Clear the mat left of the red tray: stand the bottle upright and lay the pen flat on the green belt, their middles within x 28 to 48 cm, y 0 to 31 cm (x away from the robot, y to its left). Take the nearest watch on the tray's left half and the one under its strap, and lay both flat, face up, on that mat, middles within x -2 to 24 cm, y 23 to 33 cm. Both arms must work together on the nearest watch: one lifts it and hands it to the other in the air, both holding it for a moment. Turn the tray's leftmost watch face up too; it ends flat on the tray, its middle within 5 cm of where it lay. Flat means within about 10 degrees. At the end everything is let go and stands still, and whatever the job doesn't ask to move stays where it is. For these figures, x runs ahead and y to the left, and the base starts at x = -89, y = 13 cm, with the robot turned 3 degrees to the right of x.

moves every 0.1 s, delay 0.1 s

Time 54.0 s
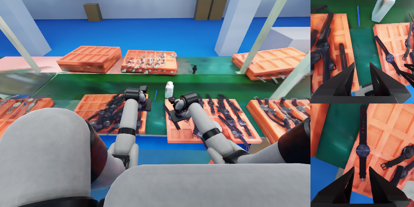C546 R527655365488595529592500538038e561599281 L486645381527584548596480481039e471600279

R501505502499501499500
R499502503499501499500
R499503503499501499500
R501503504499501499500
R501504504
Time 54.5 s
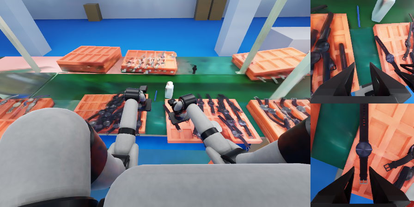C546 R527659364489596525593501538038e559598282 L486645381527584548596480481039e471600279

R501503504500502499500
R501503503
R500503503
R500505502
R500504501
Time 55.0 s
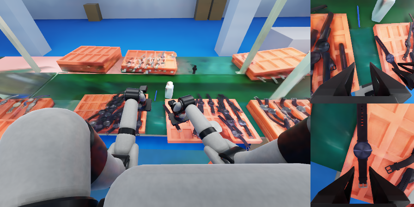C546 R527662365490596525593500536038e558598283 L486645381527584548596480481039e471600279

R500504501
R500504502
R500504501
R500500500
R500500500
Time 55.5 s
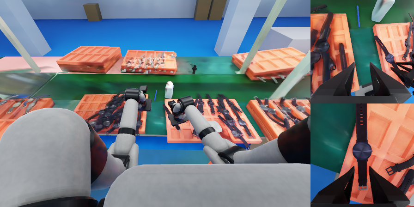C546 R530668367491596525594499535038e559602285 L488649384527584548596480479039e472604282

hold
hold
R501501500500500500471
R501502500500500500471
R500501499499500500485
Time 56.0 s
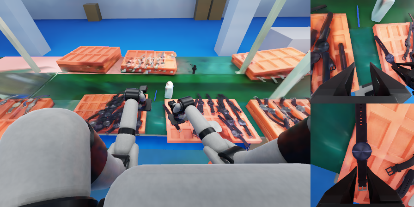C546 R530668368491596526594499535022e559602284 L488649384527584548596480479039e472604282

R500500499499500500492
R500501499499500500492
R501501499499500500492
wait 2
R500486501502500502490
R500471502504500504490
R497469499503502511490
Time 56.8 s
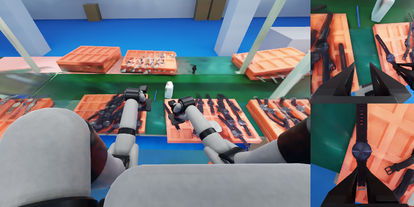C546 R530665368490596527594500535018e560603283 L488649384527584548596480479039e472604282

R494477495500503517490
R495485490497502519490 L502496497500501492508
R494487489496502519490 L505493494501501484508
R494484492498502519490 L502493493501500482512
R492483493499501519490 L504495492500501482508
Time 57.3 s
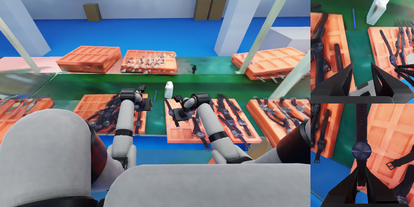C546 R528655366464589529591528530018e564606278 L490647383540578548592466478047e470605280

R492485491498500519490 L505493493501502482511
R492486491498500520490 L505491494502501482508
R492486492499500520490 L506492492501501483509
R492487492500500520490e514501489 L507492491501501482506
R491486493500500520490e516500490 L508490491501501482505
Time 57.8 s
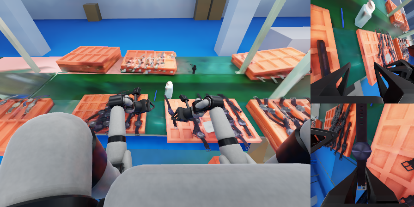C546 R523647362432568528573562529018e568608272 L494643378567557547572436475064e469608275

R495488493500500518490 L508490491501501482500
R495489493500500519490 L510489490501502481500e496503491
R492488492500499520490 L510489490501501482500e496503491
R492487492500499519490 L509491488500501483500
R493487492500500519490 L510491488500501482500
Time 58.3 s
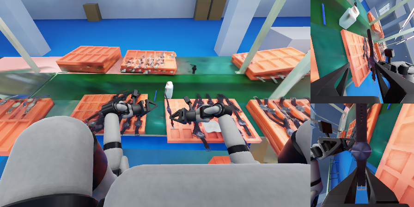C546 R520642359415545528552581529018e572609267 L499637374582534546549418472066e468610272

R493487493500500520490 L510491488500501481500
R493488493500500520490e508499493 L511490488500501481500
R494487493500499520490e507499494 L511489489501501481500
R495487492500499519490 L511488490501501481500
R492487492500500520490 L510489489500501482500
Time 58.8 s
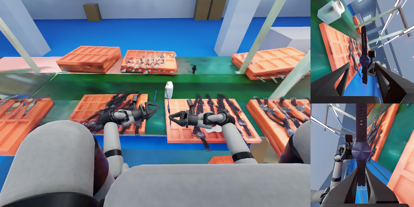C546 R517636355404510527519594529018e575610263 L504631367590501543516406470066e470612267

R492485493500500521490 L511489489500501482500
R495490497500499513490 L506494494500501489500
R497493500500500504490 L501499498500500496500e497499498
R497494501
R498493501
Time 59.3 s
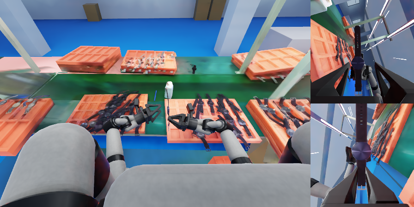C546 R516635353404494528502596529018e574611261 L507628364589485543498405470066e472613265

R498495501
R498495500
R499495501
R499496500
hold
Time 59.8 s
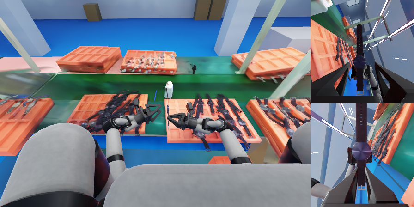C546 R515633353404493528502596529018e574611261 L507628364589485543498405470066e472613265

hold
hold
hold
L512501500
L523503500499500501500
L528503499
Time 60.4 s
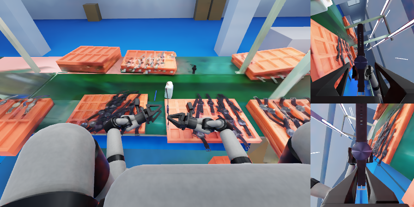C546 R515633353404493528501596529018e574611261 L511629364590486542500405470066e473613265

L526504498499499499500
L520502499
L517500499
L508498501500500500466
L502498500500500500466
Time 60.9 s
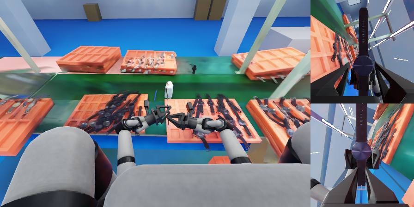C546 R515633353404493528501596529018e574611261 L521630364589486543499404471059e479613264

L499499500500500501480
L499500500499500501489
L499500500499500500490
L500500500499500500490
R500499500500500500521
R501500500500500500521
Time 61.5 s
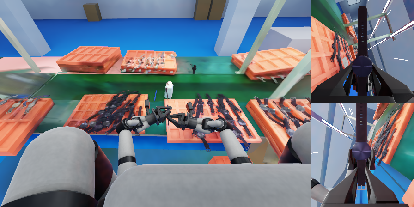C546 R515633353404493528502596529020e574611261 L521630363589486543499404472043e479613264

R501499501501500500515
R502499501
R517501499500500498500 L498498500
R531503498500500496500 L497498500
R539505498500501494500 L496498500
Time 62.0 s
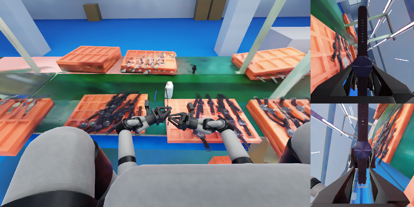C546 R518634352404494527502596529037e575610261 L521631364589487543499404472043e479613264

R534507495500502488500 L498500504501499508490
R527510490500502483500 L500502508501499516490
R526515488500502481500 L500502511501499519490
R527519486499503480500 L502502510500500519490
R528519487499503479500 L501502511500499519490
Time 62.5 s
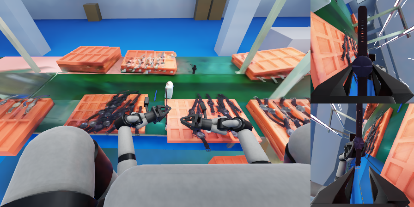C546 R534637349406516531526592530037e583609255 L520634366589507545521406473043e479613265

R527518488499503479500 L502501511501499518490e497496507
R528518488498503479500 L502501511501499518490e496496508
R529518488499503480500 L501500511501499518490
R528517488499503480500 L499501512501499519490
R528518488499503479500 L500502511500499519490
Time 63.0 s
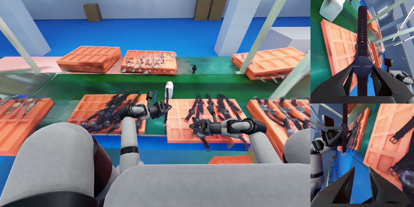C546 R547645344420548536558577527037e586608248 L519637372580537547552419475043e480611269

R525515489499502479500e511494488 L503502510500499518490
R524514489499502479500e511493489 L504502510500499518490
R520510490500501480500 L505505510500499518490
R517509491500501480500 L506507509499498518490
R517509492500501479500 L508509508499498518490
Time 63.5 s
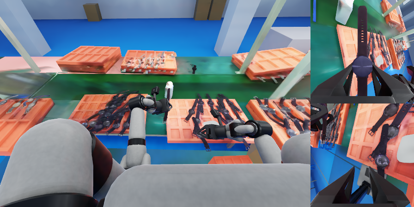C546 R559651340443573538582552524037e590607242 L520641376561563548578441478043e483609274

R513507492500500480500 L509508508499498518490
R511506492499500480500e506495498 L509508509498497518490
R512506493499500479500e506495500 L509508510499497518490
R511504493500499480500 L511507510499497518490
R513502496501500480500 L510507509499497518490
